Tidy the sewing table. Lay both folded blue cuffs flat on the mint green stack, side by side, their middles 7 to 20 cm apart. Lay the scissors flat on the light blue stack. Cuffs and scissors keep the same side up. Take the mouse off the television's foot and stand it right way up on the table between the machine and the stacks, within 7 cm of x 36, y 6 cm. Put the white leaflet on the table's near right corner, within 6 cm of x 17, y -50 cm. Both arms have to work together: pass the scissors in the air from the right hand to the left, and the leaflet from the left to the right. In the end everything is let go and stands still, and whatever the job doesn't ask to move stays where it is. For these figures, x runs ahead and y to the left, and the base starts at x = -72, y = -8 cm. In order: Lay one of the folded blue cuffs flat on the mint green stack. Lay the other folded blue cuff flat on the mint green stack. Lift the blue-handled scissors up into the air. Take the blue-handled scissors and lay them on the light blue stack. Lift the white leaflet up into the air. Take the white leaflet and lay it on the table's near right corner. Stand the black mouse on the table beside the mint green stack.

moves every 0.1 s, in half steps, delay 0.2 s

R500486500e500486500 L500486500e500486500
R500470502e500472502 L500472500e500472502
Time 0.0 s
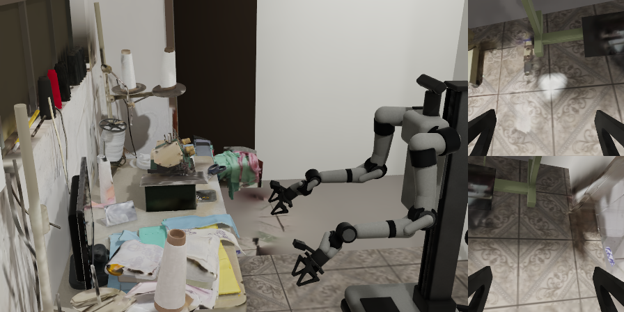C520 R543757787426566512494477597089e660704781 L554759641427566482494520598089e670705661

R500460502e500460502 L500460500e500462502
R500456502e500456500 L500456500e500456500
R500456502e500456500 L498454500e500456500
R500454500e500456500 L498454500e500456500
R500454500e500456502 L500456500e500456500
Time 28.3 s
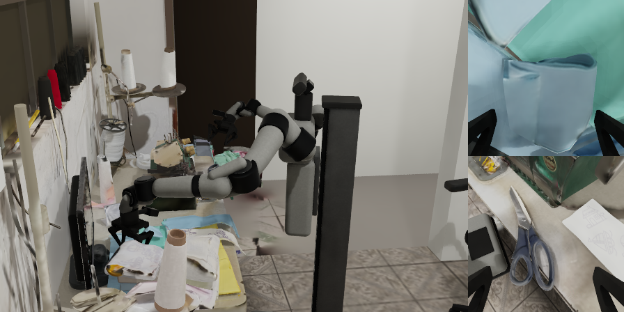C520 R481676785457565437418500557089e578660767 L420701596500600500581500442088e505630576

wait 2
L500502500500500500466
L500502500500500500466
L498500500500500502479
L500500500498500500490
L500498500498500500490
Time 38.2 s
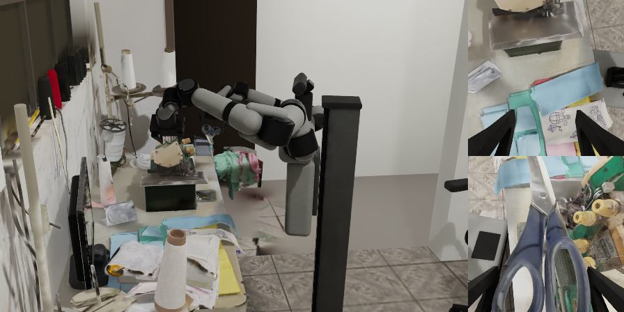C520 R477644732483565426402480506076e571643773 L450626640503584554600500495054e527595572

R470458377512496488490 L515494530
R469474381506500485490 L504498515
R468486386504502485490 L502498510
R464498386498506486490 L499500504
R459502383494508487490e428412441
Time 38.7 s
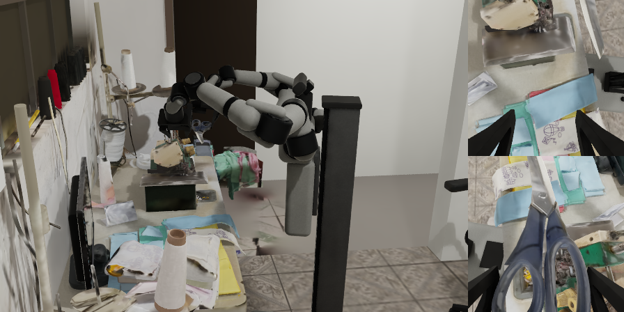C520 R468632701490571430401489503076e555611771 L454624648503584554600500494054e525594573

R465508396494508489490e435438446
R472514411492508489490
R482512440494506491490
R489500455495502495490
R496496476
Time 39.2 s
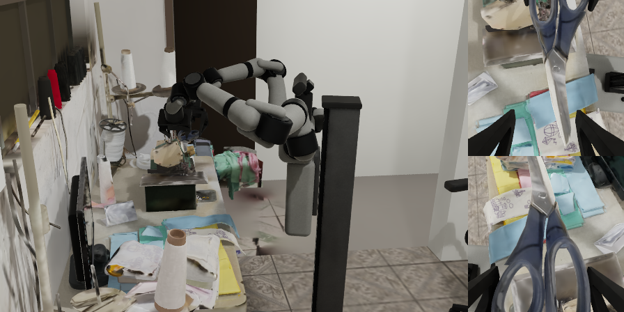C520 R459634677491568428401498511076e540592759 L454625648503584554600500495054e525594573

R500494488
R503494493
R503494493
R503494493
R503494493
R501494496
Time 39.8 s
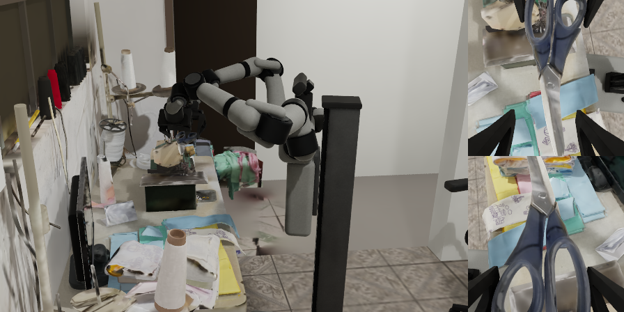C520 R458634674491568427401500512076e537590757 L454625648503584554600500495054e525594573

R500496498
R500496498
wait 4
L504512512
L505526521
L509540531
L507544531
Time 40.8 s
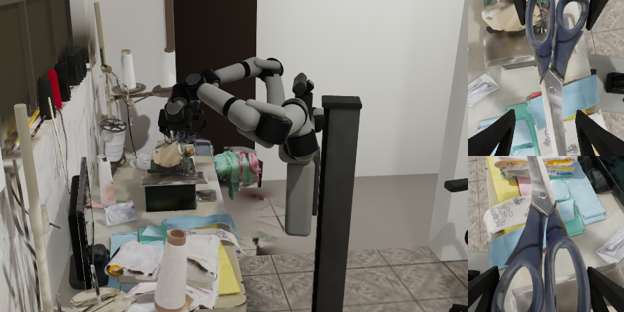C520 R458634673491567426401500512076e537590757 L454626649502584554600501494054e525594573

L508538525
L505528517
L501512506
L500506502
hold
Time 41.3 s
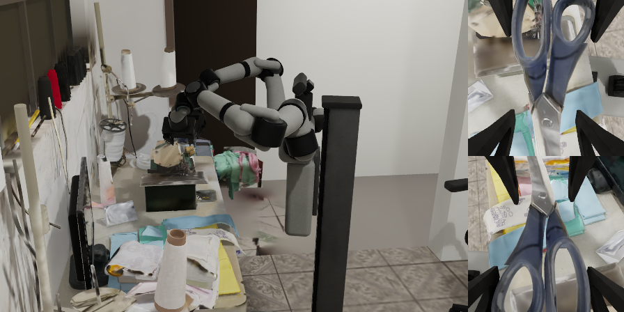C520 R458634673491567426401500512076e537590757 L455634656502584554600501494054e522596573

hold
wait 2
L500500498500500498460
L500500498500500498460
L500500498500502500472
L500500500500502500481
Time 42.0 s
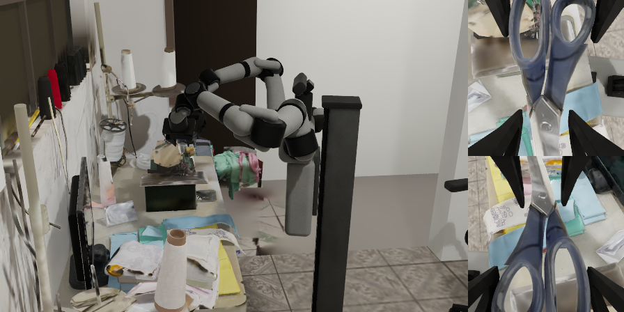C520 R458634673491567426401500512076e537590757 L456634656503584554600501494037e522597573

L500500498500500500481
L500498498500500500481
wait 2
R500496500500500500514
R500496500500500500514
R503480518500500500512
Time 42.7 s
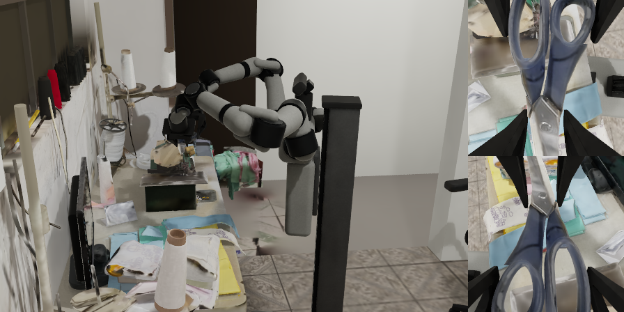C520 R458634673491567426401500512077e537590757 L456635656503584554600500494032e522597573

R506466536 L500496500
R505452560 L490508487500498500490
R504454574 L478520475500494500490
R503466560 L457546446500488498490
R503478544 L442560428500484500490
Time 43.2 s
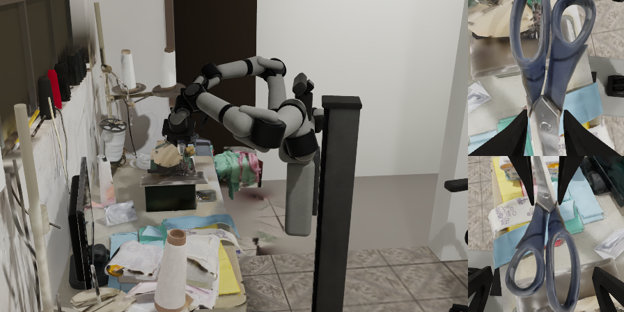C520 R459628678492566425401500510088e540591759 L456635656503584554600501493032e522597573

R504494524 L432574414500478500490
R500500514 L427578412500478500490
R499502506 L425580409500478500490
R499504506 L425580409500478500490
R501504506 L427580412500478500490
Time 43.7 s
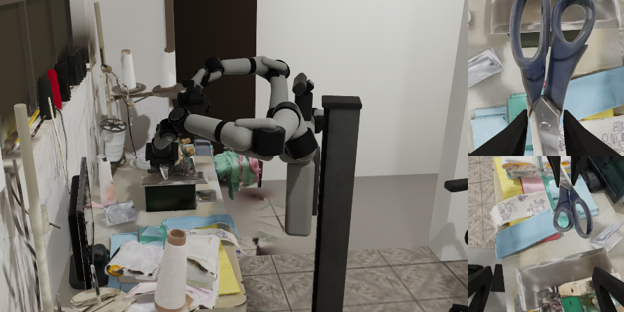C520 R460623686491566425401499511088e545593762 L440652637496584554600500507032e521603571

R501504506 L427580412500478500490
R501504506 L429580422500482500490
L429582424500482500490
L445590444500486500490
L460600464502492500490
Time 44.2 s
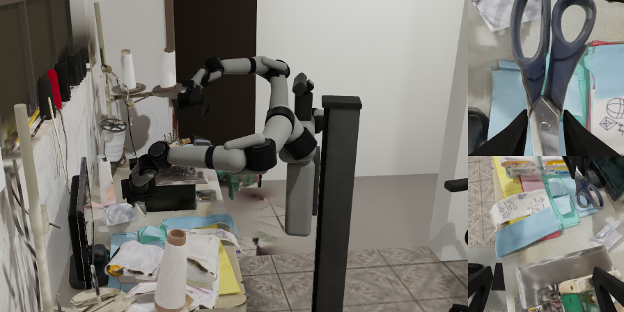C520 R460623687491566426401500512088e545593762 L424671616488585552597499523032e516612570

L475588486
L483574497
L490550502
L488532502
L490520500e498524500
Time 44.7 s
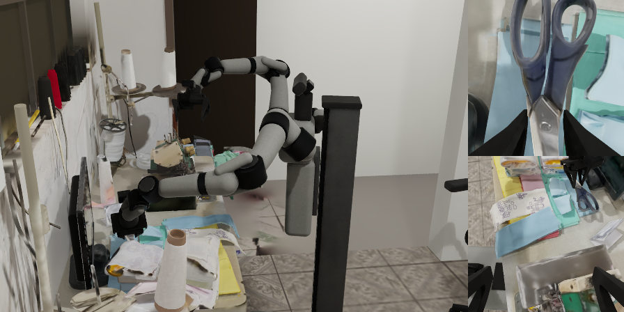C520 R460623687491567426401500512088e545593762 L416695606487585552596497529032e510626573

L492520499e500522500
L496512503
L499506504
hold
L496498499
